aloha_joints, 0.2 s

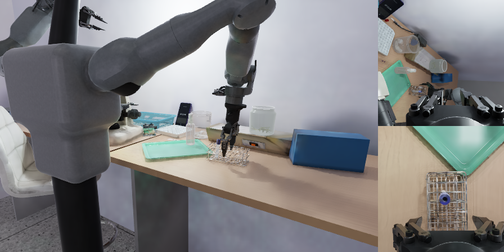R joints 98 28 -146 106 34 -14 -64, 383 -378 34, 0 10 -100, 100 4 0, 89. L joints 115 14 -137 -90 126 34 -87, 369 231 541, 32 -86 -41, 8 -40 91, 32. Camera -453 -680 336, 85 48 -22, 49 -87 0
[2.013, 0.248, -2.387, -1.568, 2.204, 0.601, -1.525, 0.36, 1.708, 0.488, -2.553, 1.856, 0.597, -0.249, -1.115, 0.99]

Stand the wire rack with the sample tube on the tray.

[2.013, 0.248, -2.387, -1.568, 2.204, 0.601, -1.525, 0.36, 1.687, 0.478, -2.527, 1.854, 0.588, -0.261, -1.127, 0.53]
